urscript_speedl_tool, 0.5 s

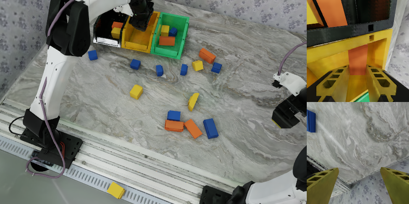R 398 576 249, 0 100 0, 82 0 57, 92. L -38 645 682, 11 91 39, 37 -40 84, 31. Camera 704, 0 90 44, 100 0 0

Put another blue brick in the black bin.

speedl(in_tool([0.000, 0.000, 0.000, 0.00, 0.00, 0.00]), a=5) # right
rq_move(0) # right
speedl(in_tool([0.000, 0.001, -0.001, 0.01, 0.01, 0.00]), a=5) # left
rq_move(129) # left
